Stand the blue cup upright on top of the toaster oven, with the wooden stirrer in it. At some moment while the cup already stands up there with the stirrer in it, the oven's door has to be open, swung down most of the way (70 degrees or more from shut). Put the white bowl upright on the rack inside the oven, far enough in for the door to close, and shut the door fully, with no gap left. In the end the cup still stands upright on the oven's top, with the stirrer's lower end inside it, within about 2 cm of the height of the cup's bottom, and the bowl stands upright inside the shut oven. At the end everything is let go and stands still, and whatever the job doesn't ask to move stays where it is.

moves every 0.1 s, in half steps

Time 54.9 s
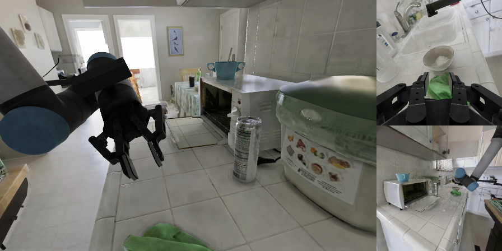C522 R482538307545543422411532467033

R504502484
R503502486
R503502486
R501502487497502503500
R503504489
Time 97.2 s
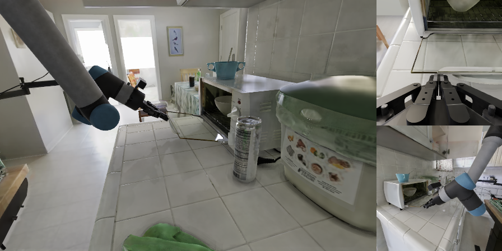C522 R475560426576562521527499404002

R521440504
R521440504
R521440504
R524442504
R528444505
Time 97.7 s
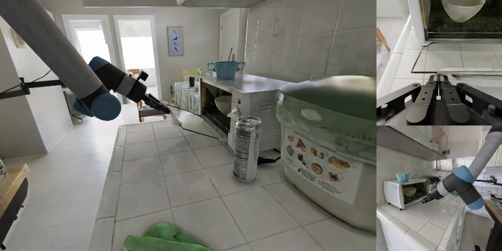C522 R478553427576562520527499404002

R531446505
R533448507
R534448505
R535448507
R534450505
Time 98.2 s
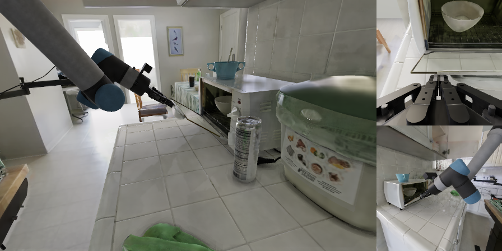C522 R482548428576562521527499404002

R535452507
R538454507
R540456508
R541458509
R543458508
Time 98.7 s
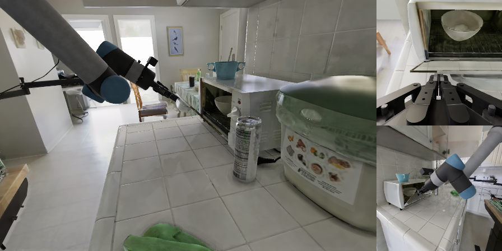C522 R487542429576562521527500404002

R544458509
R544458509
R544460509
R547464509
R547466509
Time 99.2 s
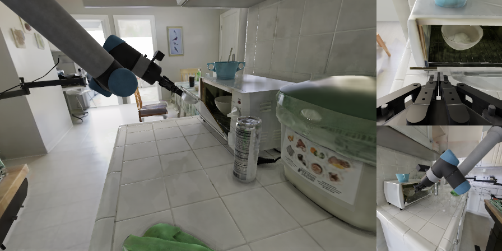C522 R493537431576562521527500404002

R547468509
R547472509
R547474509
R544476509
R538480507
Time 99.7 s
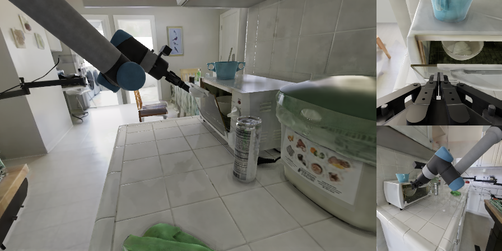C522 R499534433576561521527500404002

R535484507
R533488507
R531490505
R531490505
R528492505
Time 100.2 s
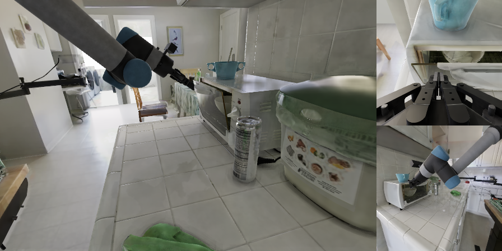C522 R504532434576561521526500404002

R527492504
R524494504
R523494503
R518494501
R516496501
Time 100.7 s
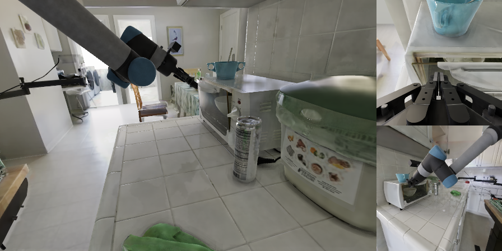C522 R507531435576561521526500404002

R516496501
R516498501
R516498501
R514498500
R514500500
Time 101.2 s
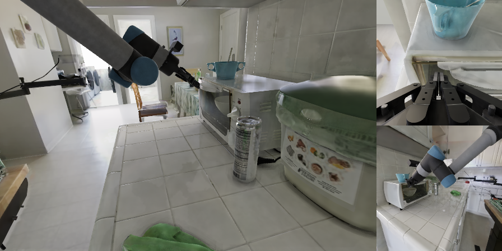C522 R509531435576561521526500404002

R511500500
R511500500
R510500498
R510500498
R510500498
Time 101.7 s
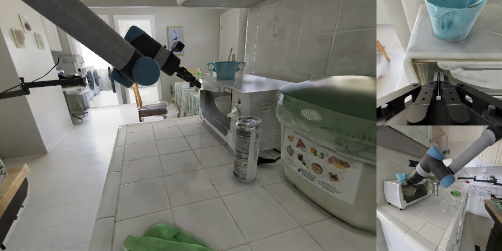C522 R510531436576561521526500404002

R511500500
R510500498
R510498498
R510498498
R508498500
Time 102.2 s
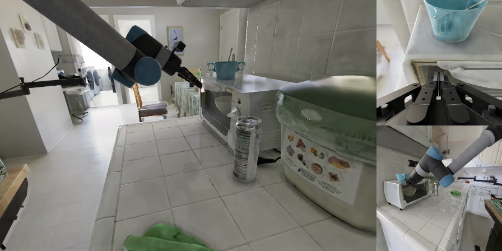C522 R511531436576561521526500404002

R508500500
R508500500
R507500498
R507500498
R506500497
R506500497
R506500497
R506500497
R506500497
R506500497
R506500497
R506500497
R506500497
R506500497
R506500497
R494498494
R483494492
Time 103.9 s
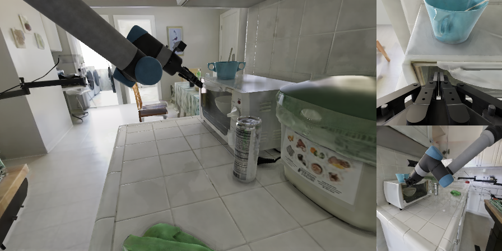C522 R512531436576561521527500404002

R472492489
R463488486
R457484486
R455478486500500500540
R455474486500500500540
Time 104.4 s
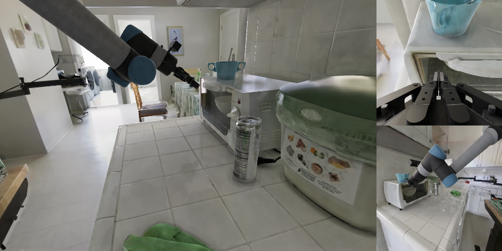C522 R506531434576562521526500404002

R455472486500500500540
R456470488501500499540
R456472488501500499529
R460472489501500499515
R467476491
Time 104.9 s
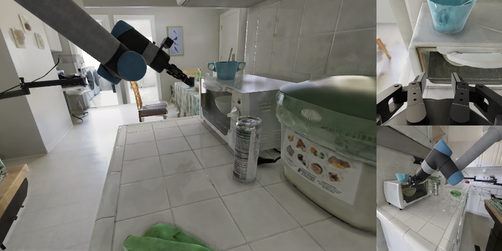C522 R500528432576562521527500404042

R469476492501500499540
R472478492500500500540
R473478493500500500540
R474478492500500500540
R476480493501500499530
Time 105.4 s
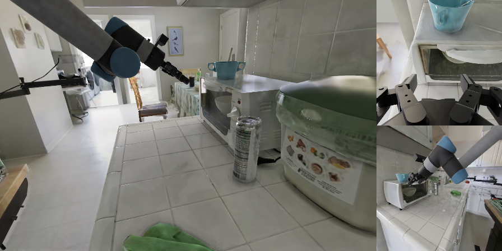C522 R496526432576562521527500404069

R479482493501502499516
R480482495
R480484495
R483484495
R484484496
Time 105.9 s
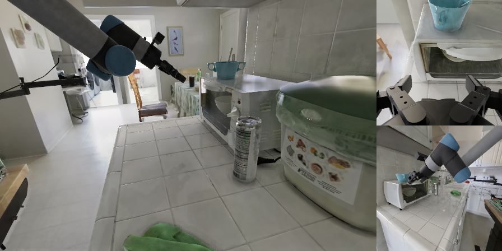C522 R493524431576562521527500404085

R486486495
R487486496
R487488496
R489488497
R489488497
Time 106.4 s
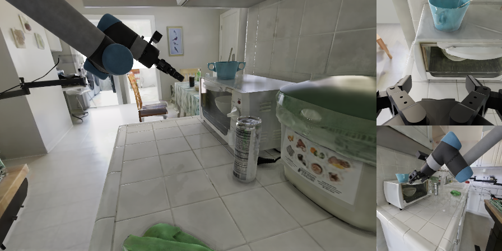C522 R492523430576562521526500404085

R490488496
R490488496
R490488496
R490490496
R491490497
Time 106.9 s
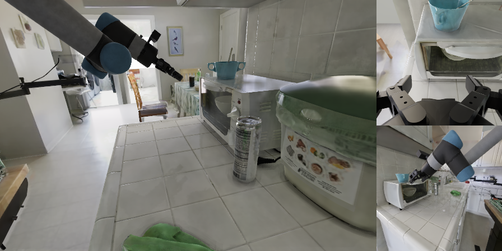C522 R491522430576562521526500404085

R491490497
R491490497
R491488497
R491490497
R493490499
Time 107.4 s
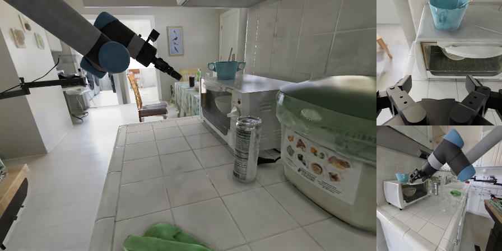C522 R490522430576562521526500404085

R494492497
R496492499
R496492499
R496494499
R499494499
R499496499
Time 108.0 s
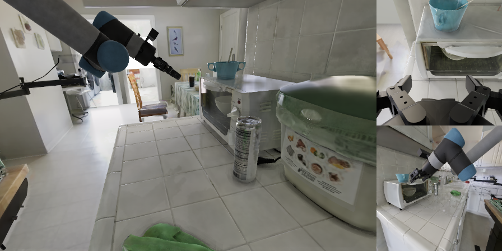C522 R489521430576561521526500404085

hold
hold
hold
hold
hold
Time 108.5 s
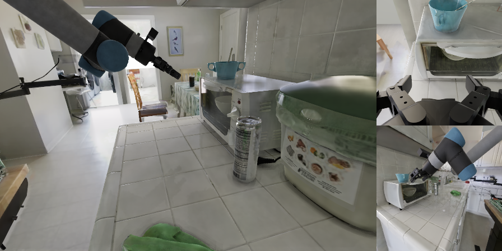C522 R489521429576561521526500403085

hold
hold
hold
hold
hold
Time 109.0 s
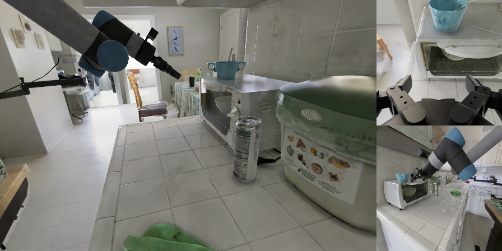C522 R489521429576561521526500403085

hold
hold
hold
hold
hold
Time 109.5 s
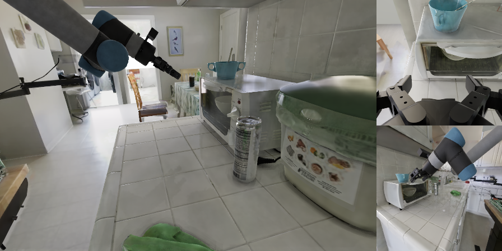C522 R489521429576561521526500403085

done
